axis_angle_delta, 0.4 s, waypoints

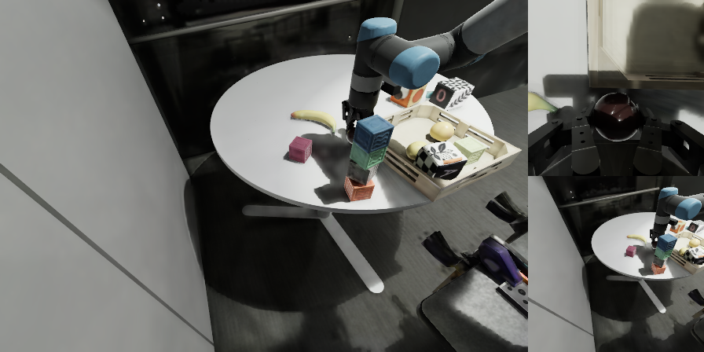R 616 69 49, -1 0 -100, -100 0 1, 45. Camera 151 544 533, 66 -23 -71, -42 -90 -9

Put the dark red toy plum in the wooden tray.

position: 0.2 0.0 6.6; rotation: 0.18 -0.68 -0.71 0.2; gripper: 0.5
